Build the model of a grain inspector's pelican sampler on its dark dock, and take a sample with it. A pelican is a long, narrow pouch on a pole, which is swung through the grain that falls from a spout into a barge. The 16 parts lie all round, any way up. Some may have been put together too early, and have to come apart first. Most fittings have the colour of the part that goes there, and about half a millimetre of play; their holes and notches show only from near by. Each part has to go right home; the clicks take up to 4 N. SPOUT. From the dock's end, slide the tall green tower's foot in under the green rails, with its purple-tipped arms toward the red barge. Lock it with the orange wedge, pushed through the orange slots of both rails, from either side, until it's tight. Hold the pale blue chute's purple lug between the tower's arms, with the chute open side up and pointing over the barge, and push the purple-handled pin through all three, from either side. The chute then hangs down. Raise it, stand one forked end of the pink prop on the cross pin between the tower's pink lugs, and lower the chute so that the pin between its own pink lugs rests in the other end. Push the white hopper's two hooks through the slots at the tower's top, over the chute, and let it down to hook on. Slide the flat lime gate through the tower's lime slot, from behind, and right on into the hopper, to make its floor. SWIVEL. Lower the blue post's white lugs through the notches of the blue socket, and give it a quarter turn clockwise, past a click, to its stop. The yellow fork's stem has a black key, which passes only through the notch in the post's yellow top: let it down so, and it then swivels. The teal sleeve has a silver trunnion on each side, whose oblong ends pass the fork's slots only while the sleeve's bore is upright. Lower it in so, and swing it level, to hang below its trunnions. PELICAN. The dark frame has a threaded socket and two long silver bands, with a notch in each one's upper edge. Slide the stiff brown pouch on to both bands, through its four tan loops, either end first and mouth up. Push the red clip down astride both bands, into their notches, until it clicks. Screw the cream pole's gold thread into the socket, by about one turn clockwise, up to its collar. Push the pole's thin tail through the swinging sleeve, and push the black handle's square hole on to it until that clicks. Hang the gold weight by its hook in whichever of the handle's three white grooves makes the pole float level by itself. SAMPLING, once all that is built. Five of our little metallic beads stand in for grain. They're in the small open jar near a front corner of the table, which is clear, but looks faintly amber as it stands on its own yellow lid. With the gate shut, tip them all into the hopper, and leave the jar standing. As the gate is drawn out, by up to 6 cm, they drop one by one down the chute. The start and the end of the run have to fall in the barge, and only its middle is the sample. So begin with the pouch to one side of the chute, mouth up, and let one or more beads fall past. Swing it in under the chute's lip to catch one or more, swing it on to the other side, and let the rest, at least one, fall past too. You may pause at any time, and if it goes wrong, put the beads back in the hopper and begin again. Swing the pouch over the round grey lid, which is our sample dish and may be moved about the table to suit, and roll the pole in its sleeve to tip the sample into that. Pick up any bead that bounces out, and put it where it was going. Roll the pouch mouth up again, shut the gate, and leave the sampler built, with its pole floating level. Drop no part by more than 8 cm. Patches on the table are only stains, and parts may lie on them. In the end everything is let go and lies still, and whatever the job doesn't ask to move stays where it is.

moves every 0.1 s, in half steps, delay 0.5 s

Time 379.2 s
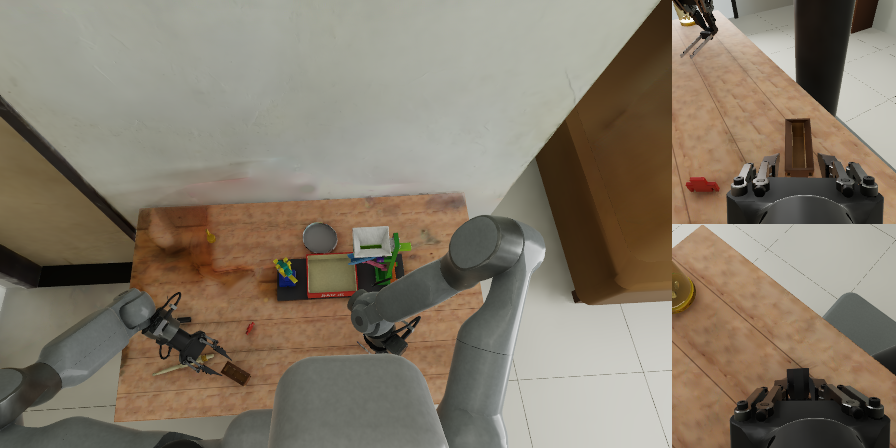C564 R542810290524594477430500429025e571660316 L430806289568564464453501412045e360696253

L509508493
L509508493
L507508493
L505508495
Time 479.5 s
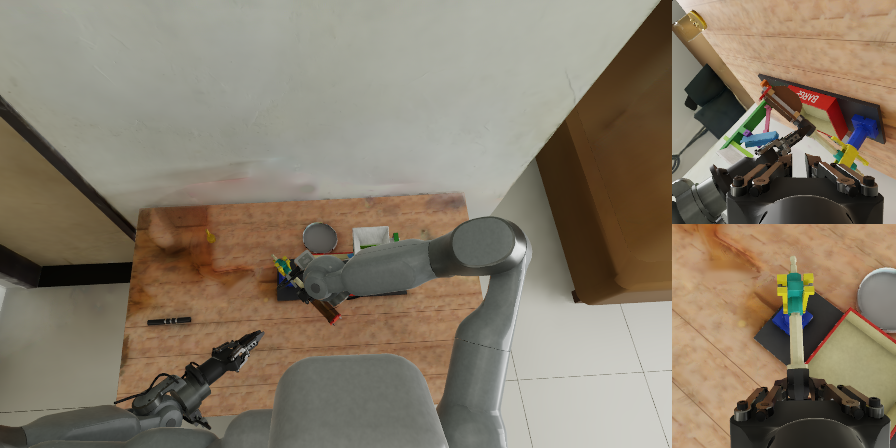C564 R484794339480596519572501570025e572667319 L458771307565538566429561535016e361672236

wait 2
R504500499
R506498497
R504500501
R499500508
R499500508
R499500504
hold
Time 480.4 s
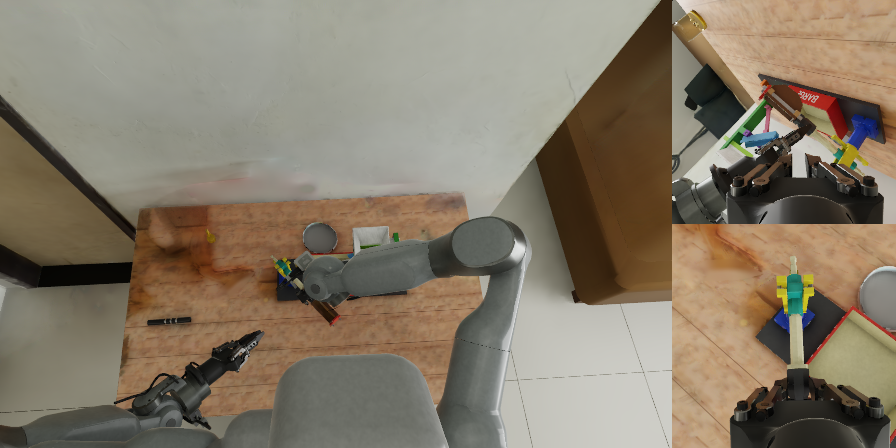C564 R483794339480596519572501570025e572667319 L458771307565538566429561535016e361672236

hold
L477466479
L454434455
L443424442
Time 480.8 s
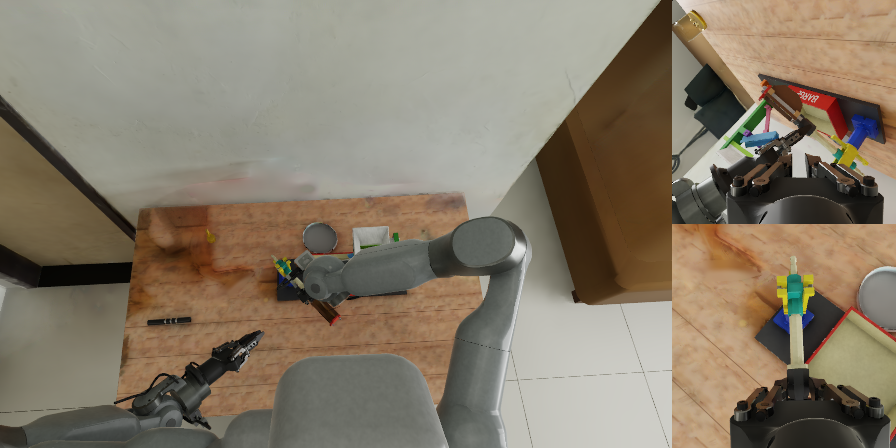C564 R484794339480596519572501570025e572667319 L458771307565538566429561535016e361672236

L443422442
L441420446
L441422446
L439424445
L439424445e617414425
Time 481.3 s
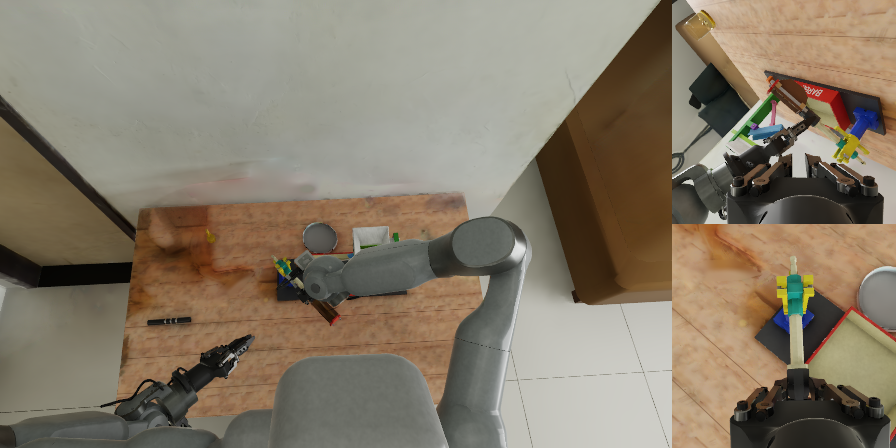C564 R484794339480596519572501570025e572667319 L452762301566537566430562535016e368655237

L429438458490490503500e618430419
L421446473486480502500
L439474492486480502500
L459500505486482502500e541486479
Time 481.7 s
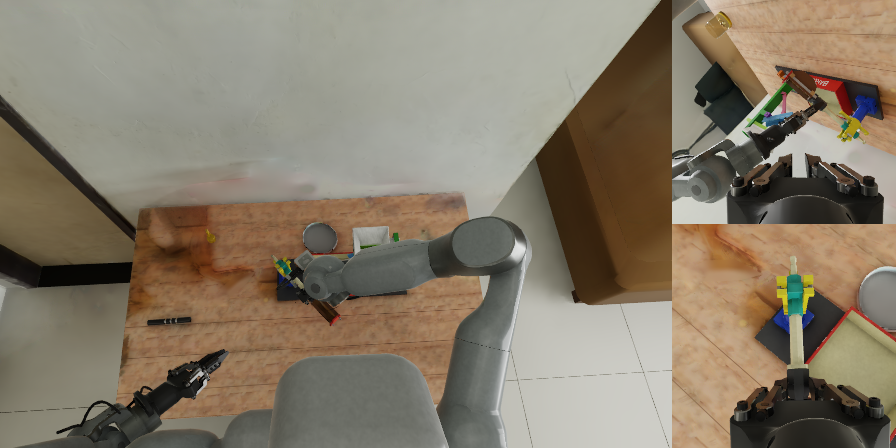C564 R483794339480596519572501570025e572667319 L442745289566537566430562536016e386630227

L472508510484484500500e526492483
L478502511490486499500
L482508512490488499500
L482516514486486500500
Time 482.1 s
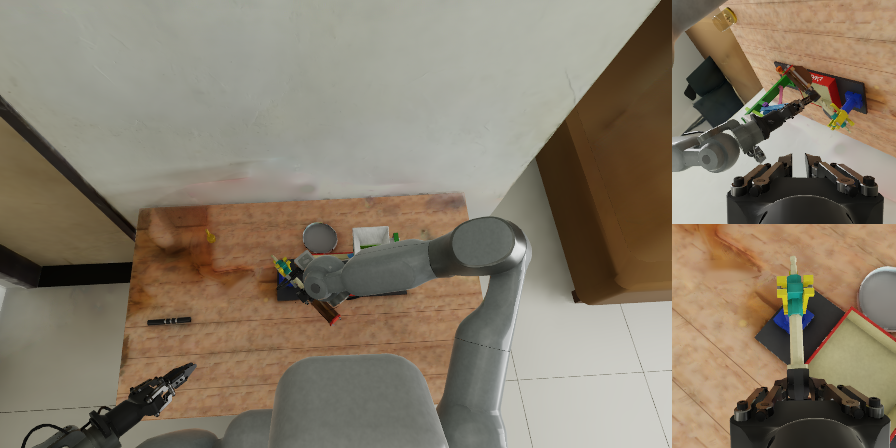C564 R483794339480596519572501570025e572667319 L429733282561542568428564525016e407617217

L484516516486486500500
L486514514488488498500
L486516514488486498500
L484518516486486500500
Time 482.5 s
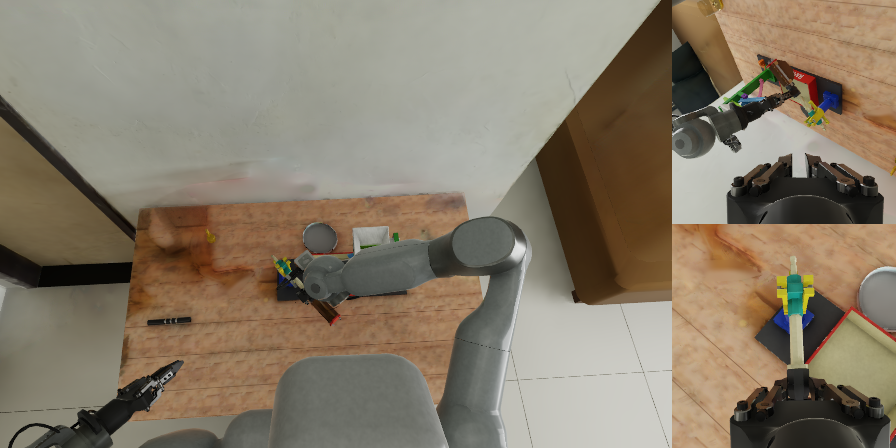C564 R483794339480596519572501570025e572667319 L423734284553548570426566511016e413614215

L488518516486486500500
L488518516486486498500
L488518515486486498500
L486518516486488500500
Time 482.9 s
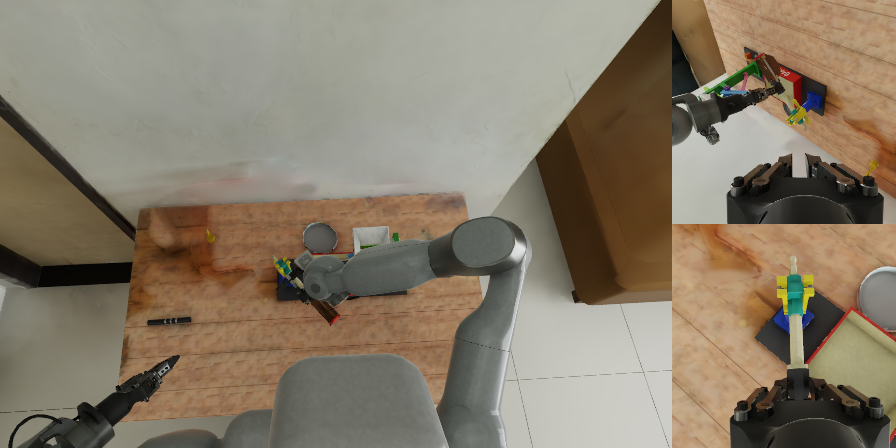C564 R483794339480596519572501570025e572667319 L419737287546554570426567497016e415613219

L486516516488488500500
L488516516488488498500
L488518516486486498500
L486518516486486500500
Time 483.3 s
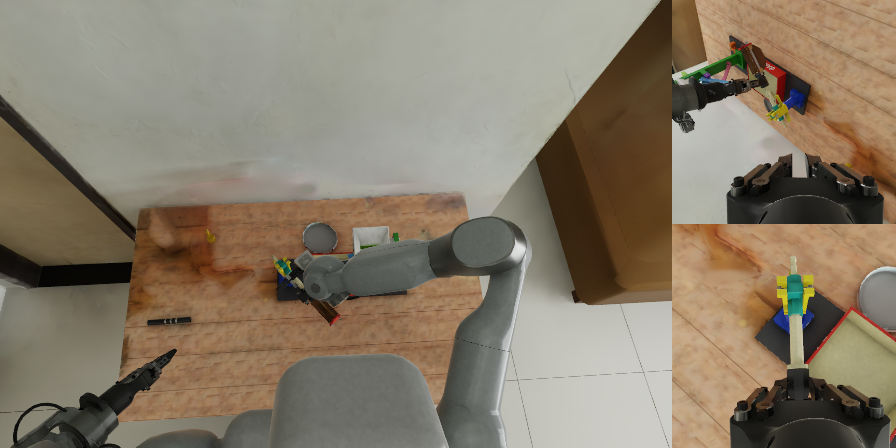C564 R483794339480596519572501570025e572667319 L416741290539561569428567482016e416612223

L488518515486486500500
L488518515488488498500
L488518516488488498505e499500510
L483518518486486498505e499500508
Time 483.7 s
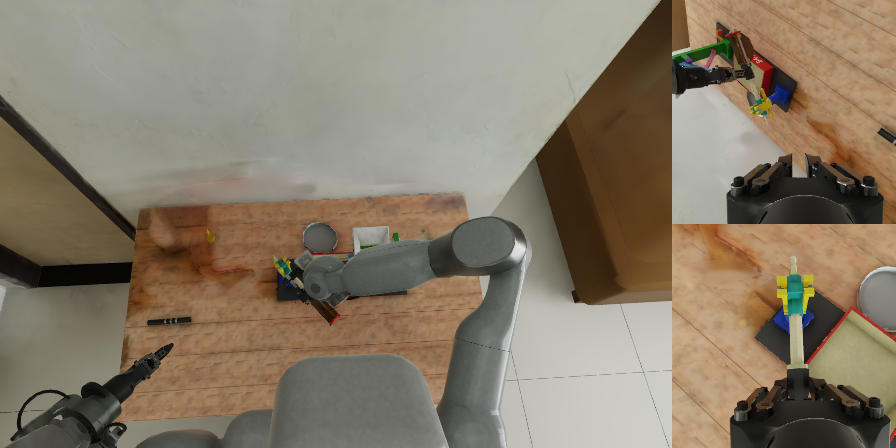C564 R483794339480596519572501570025e572667319 L412744294532567567431565469016e418611227

L485516518486486498500
L485516518488488500500
L486516516488488500500
L486516516486488500500e494502511
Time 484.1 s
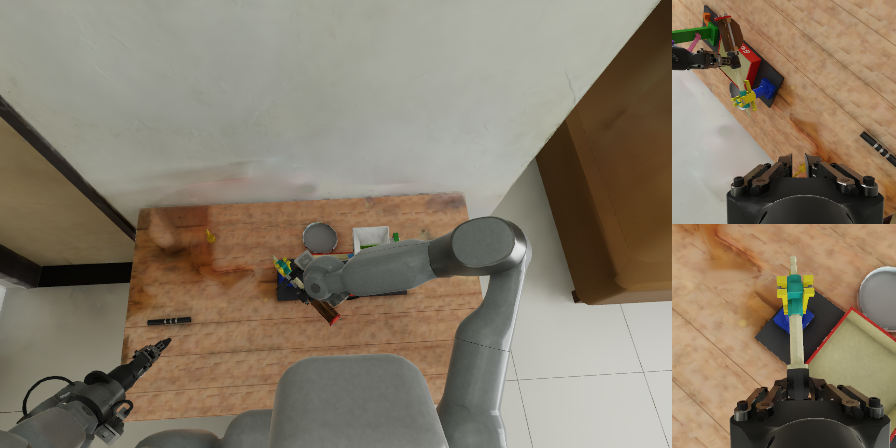C564 R483794339480596519572501570025e572667319 L409748297526573564435562456016e419610231

L483518518486488500500e491504509
L485514522490488499500
L485516518488486498500
L485518518486486500500
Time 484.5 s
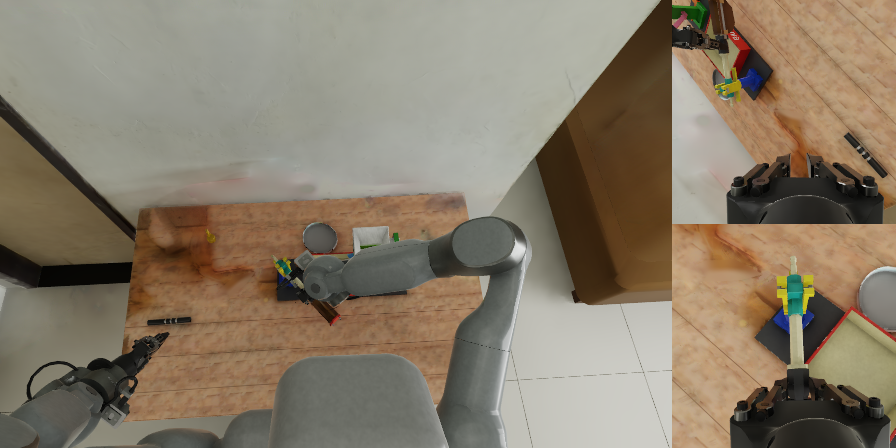C564 R483794339480596519572501570025e572667319 L406752300520578559441558443020e419610234

L485518518486488500500e491504521
L483516518488488500500e484506514
L485514522490488499505
L485516520488488498505
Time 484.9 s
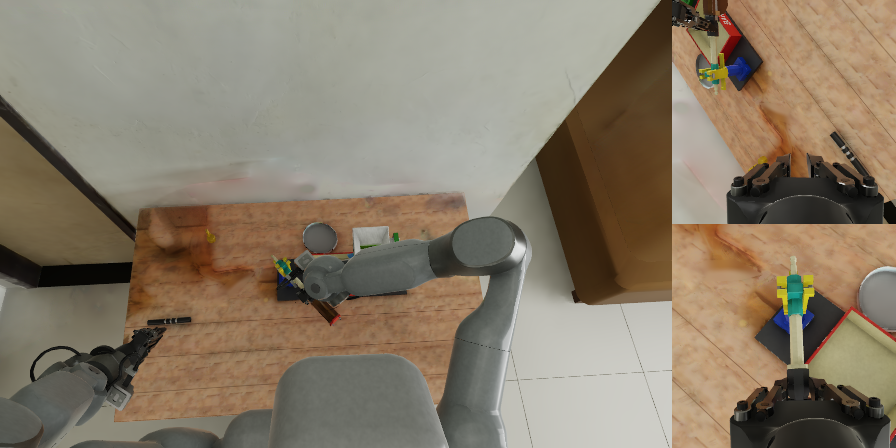C564 R483794339480596519572501570025e572667319 L403755303515583553448552432020e418611238

L483518520486486498500
L483516520488486500500
L483516520488488500500e487510524
L483516518486488500500e481512522
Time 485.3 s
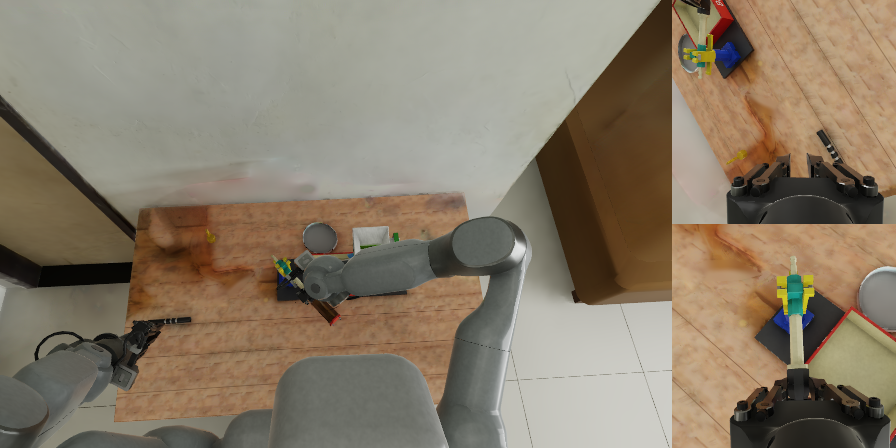C564 R483794339480596519572501570025e572667319 L399759306510588546456546423020e416611243

L485516522488486498500
L485516522488486498500
L483518520488486498500
L483516522488488500500
